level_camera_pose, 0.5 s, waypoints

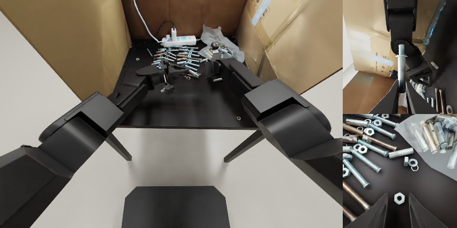R 184 535 556, -14 74 66, 98 0 21, 31. L 60 424 436, 97 -7 21, 12 97 -21, 10. Base. Camera 555, 0 87 50, 100 0 0
R546634389486574566598500521031 L515606359597493521512597479010 B500500500

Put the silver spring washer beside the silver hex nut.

R544628386483572567597500525040 L515605359597493521512597479000
